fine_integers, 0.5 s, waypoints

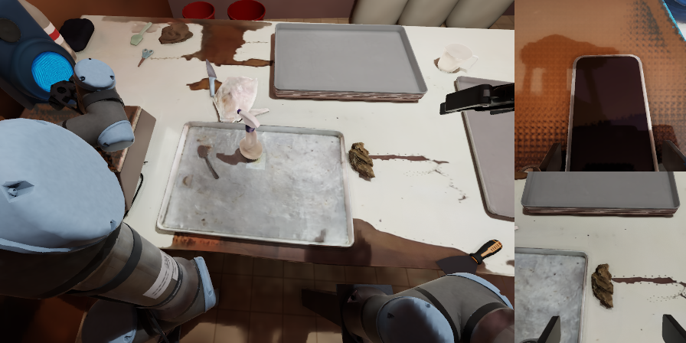R 374 -373 445, 50 -1 -87, -1 -100 1, 88. L 520 543 168, 11 56 -82, 98 -19 0, 88. Camera 83 4 773, 44 1 -90, 1 -100 -1
37366,-37316,44506,30237,-151,8048,8754,52010,54327,16845,-20697,-16995,-6460,8760

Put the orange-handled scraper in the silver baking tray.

37367,-37316,44509,30237,-151,8048,8760,52101,54239,25839,-20702,-17005,-6482,8760
